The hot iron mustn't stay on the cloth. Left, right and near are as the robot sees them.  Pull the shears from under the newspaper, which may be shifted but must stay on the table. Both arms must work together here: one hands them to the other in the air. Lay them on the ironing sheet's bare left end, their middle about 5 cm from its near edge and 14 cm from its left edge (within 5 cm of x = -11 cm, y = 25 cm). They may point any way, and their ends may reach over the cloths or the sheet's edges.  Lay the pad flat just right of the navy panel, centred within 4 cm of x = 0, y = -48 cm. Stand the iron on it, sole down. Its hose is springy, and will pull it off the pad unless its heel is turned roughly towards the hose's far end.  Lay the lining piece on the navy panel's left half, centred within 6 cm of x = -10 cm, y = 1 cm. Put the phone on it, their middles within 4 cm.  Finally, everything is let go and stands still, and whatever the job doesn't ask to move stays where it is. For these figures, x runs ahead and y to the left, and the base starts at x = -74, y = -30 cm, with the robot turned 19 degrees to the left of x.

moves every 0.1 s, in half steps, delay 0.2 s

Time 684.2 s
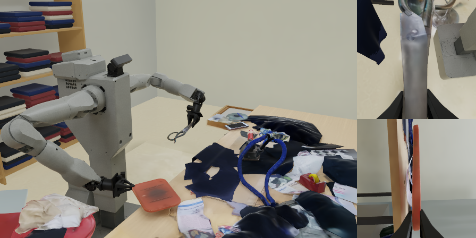C519 R446705599596496474496400501009e323630582 L518691758470574441411499545025e461645869 E500549

R530536488502500512492
R542522475502500506492
R552516467
R553516471
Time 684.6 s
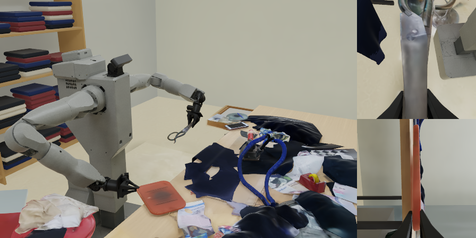C519 R451709601597500476500400500009e327634581 L518691758470574441411499545025e461645869 E500549

R550516474502500506492
R548514475
R540516480
R533518485501498502492
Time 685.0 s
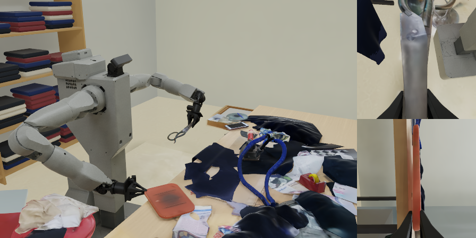C519 R461709594597500475500400500009e331638580 L518691758470574441411499545025e461645869 E500549

R517518494501498502527
R507516502503498503527
R501516502502500506522
R499522503503500507505
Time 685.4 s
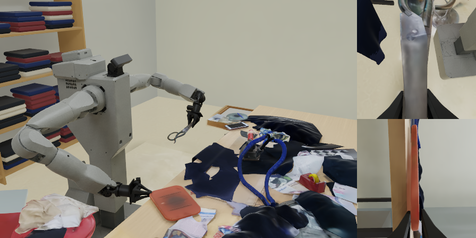C519 R467709591597498476498400501021e334641579 L518691758470574441411499545025e461645869 E500549

R499526503504500509500
R499526503504500509500
R498522501503500507500
R477510513
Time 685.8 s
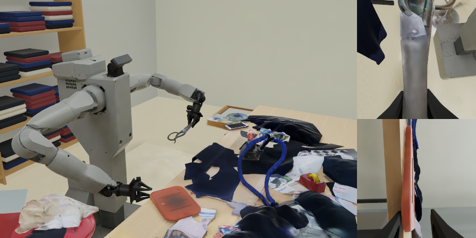C519 R467709591597498476498400501033e334641579 L518691758470574441411499545025e461645869 E500549

R456506525
R455492528504500516500
R462484517508502531500
R478462504507502536506
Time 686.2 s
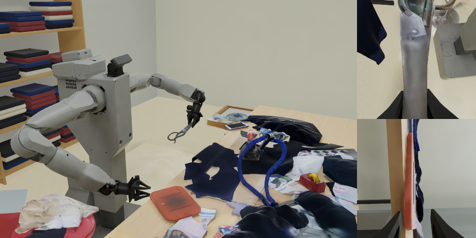C519 R463709595597501477501400499034e332638579 L518691758470574441411499545025e461645869 E500549

R492452495507502534506e468424510
R496456495507500536507e476426511
R486474503512500549505e479426512
R478480509516500558506e474424516
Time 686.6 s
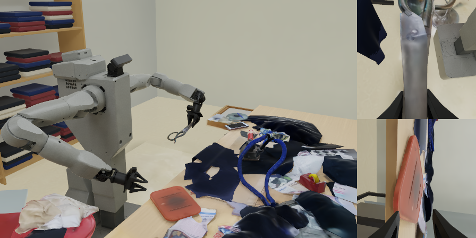C519 R461701596595520477519402496039e323627582 L518691758470574441411499545025e461645869 E500549

R479462506511500551500e474434516
R488460502509500541506
R497466508511500539500
R520466529508500533506
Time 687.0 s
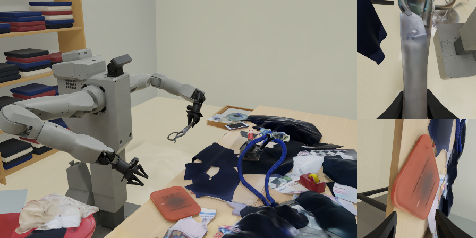C519 R459695596583553480551415488045e321617584 L518691758470574441411499545025e461645869 E500549

R538462543506502526505
R541476551507500519500
R543486556508498514505
R545490556507500512500
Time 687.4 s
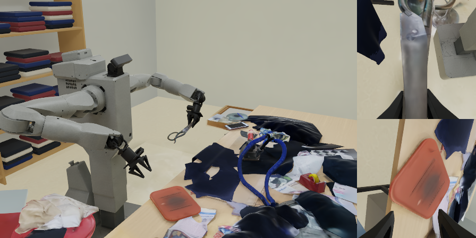C519 R462687601568571481569429483051e325619582 L518691758470574441411499545025e461645869 E500549

R555484560505500509500
R541490544504500505500
R540492542505500507500
R543488545504502509500
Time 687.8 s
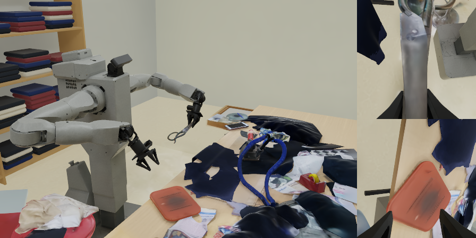C519 R470685612561577484575437480054e337632577 L518691758470574441411499545025e461645869 E500549

R556480556504502509500
R545486551504498505500e580568497
R547484550504498505506e587566503
R548486552505500509506
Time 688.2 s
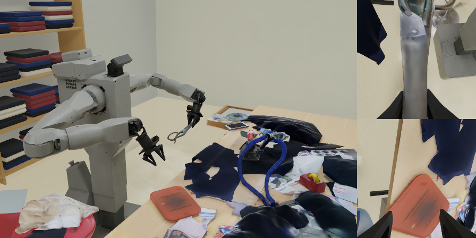C519 R477682619556581484578442479054e352644575 L518691758470574441411499545025e461645869 E500549

R551490560507502512500
R544482547504500505500
R547478544503500503500
R546482547503502507500
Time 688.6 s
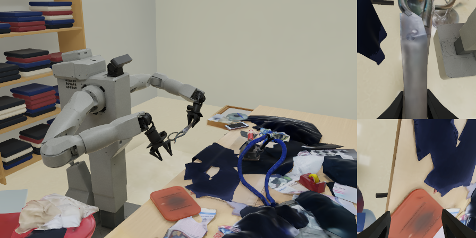C519 R485680628550585486582448477059e369654576 L518691758470574441411499545025e461645869 E500549

R555478554504500509500e609522520
R541478546e577516517
R541482544504500505507
R543486544504504509507
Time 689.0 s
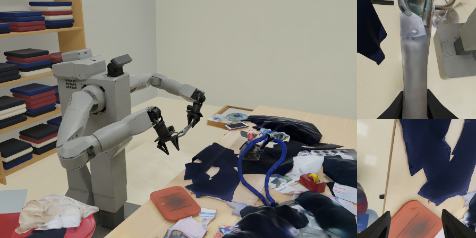C519 R493676636546588487585453476059e386657579 L518691758470574441411499545025e461645869 E500549

R555480554504502509505
R542488553504498505500
R537496552505498509500
R542488548504502511500
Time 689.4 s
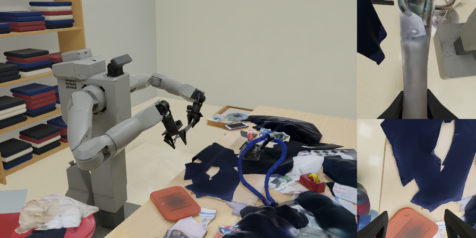C519 R501672644541590487586457473064e402660584 L518691758470574441411499545025e461644869 E500549

R552478551506498510500
R531470542502502506500 L500494500
R515476522 Le500454496
R522482528502502506506 Le500448494
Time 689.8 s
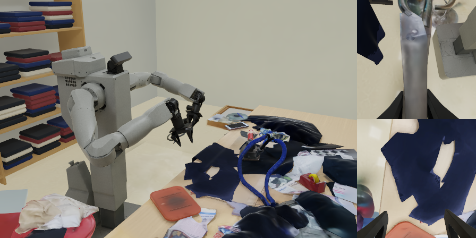C519 R510672652536593491589463474065e413658590 L518691758469575441411499545025e461641869 E500549

R513494527502506510506 L503494501
R528484541504500509500 L506484498
R515484533501506508500 L503490497
R531480535503504507500e528460545 Le496460489
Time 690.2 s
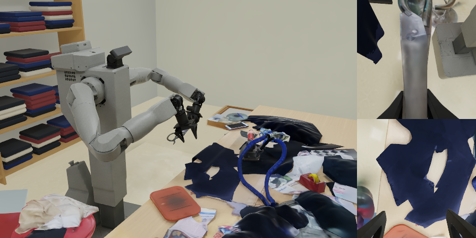C519 R514669656534594491590465474069e418654595 L518691758469575441411499545025e461635869 E500549

R518480530500508506500e513464544 L496504501e495456487
R510488522498508507500e501468540 L498496501e495456487
R512490532499506509500e509462546 L502492499
R525486542501506513500e523454553 L499504498e494462483
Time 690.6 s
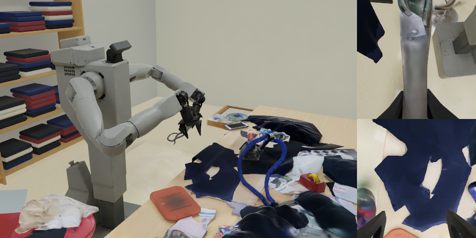C519 R519666661531595493591468473069e424649600 L518691759469575441411499545025e461629868 E500549

R531478542502506510500e527450558 L496510500e493466481
R525476542501506508500e520454557 L496510500e491466482
R519478531500506506500e515462544 L496506501e490476485
R507486519500506506500e503472531 Le491486488
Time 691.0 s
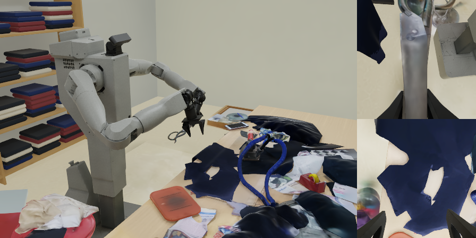C519 R523666667526596493592473472069e428644606 L519690758469575441411499545025e462623866 E500549

R502494516500504506505e504480522 L497510499
R503494518502502506505 L487522501
R508492516 L490520502
R508496516e509486518 L498516501e498494494
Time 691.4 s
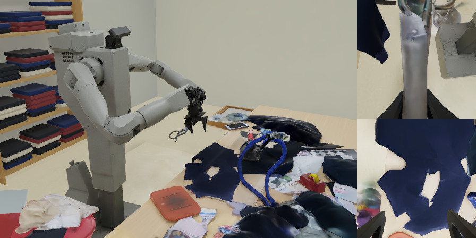C519 R526664670524597493592475470072e430640611 L519689758470575440410500544025e461620865 E500549

R508494516500502504500e511484517 L501514502e498494494
R506492517 L498512501
R505494513 L498508501
R501496508 L500508500
